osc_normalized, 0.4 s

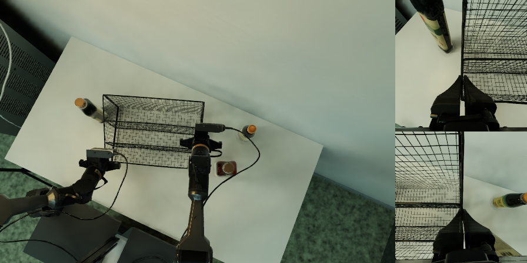R 452 -125 172, 47 18 -86, 34 -94 0, 2. L 251 176 124, 59 22 -78, 34 -94 -1, 2. Camera 316 -172 1250, 13 6 -99, 41 -91 0

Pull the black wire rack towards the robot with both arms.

[-0.035, 0.000, -0.024, 0.000, 0.000, 0.000, 1.00, -0.032, -0.002, -0.026, 0.000, 0.000, 0.000, 1.00]
